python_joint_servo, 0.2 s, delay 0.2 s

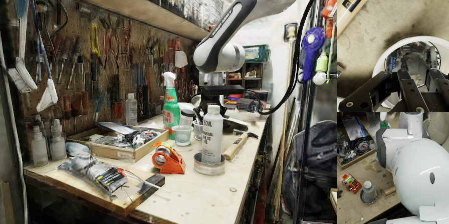R joints -17 23 -12 -110 6 134 18, 549 -295 42, -1 0 -100, 78 62 -1, 23. Camera 313 492 264, 46 -87 -18, -88 -47 -2
arm.servo_j([-0.299, 0.397, -0.210, -1.921, 0.107, 2.334, 0.323])
arm.gripper.move(0.023)

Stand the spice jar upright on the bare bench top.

arm.servo_j([-0.269, 0.246, -0.218, -1.911, 0.073, 2.207, 0.360])
arm.gripper.move(0.063)
